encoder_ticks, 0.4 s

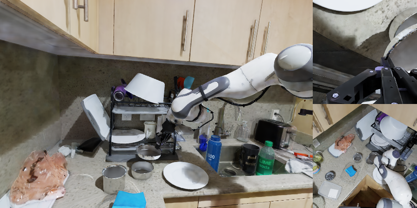R joints -56 31 43 -109 -4 148 -15, 685 -151 120, 35 22 -91, 0 97 24, 3. Camera 189 502 494, 62 -77 -17, -77 -63 6
1407,2398,2543,812,2002,3736,1873,3

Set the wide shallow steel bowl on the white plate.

1263,2302,2612,666,2080,3764,1769,0
